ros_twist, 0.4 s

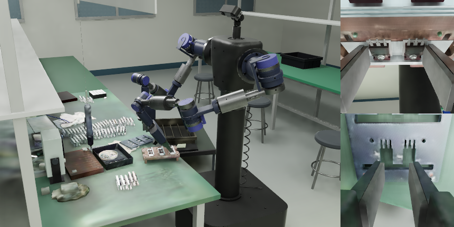R 398 -249 72, 1 0 -100, 38 -92 0, 20. L 339 20 56, -57 9 -82, -16 -99 0, 46. Camera 936 1678 903, -32 -88 -34, -94 34 0

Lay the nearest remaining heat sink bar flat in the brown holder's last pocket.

right_twist: {linear: {x: 0.000, y: 0.000, z: 0.000}, angular: {x: 0.00, y: 0.00, z: 0.00}}
right_gripper: {position: 0.019}
left_twist: {linear: {x: -0.002, y: -0.005, z: 0.008}, angular: {x: -0.02, y: 0.01, z: 0.01}}
left_gripper: {position: 0.058}
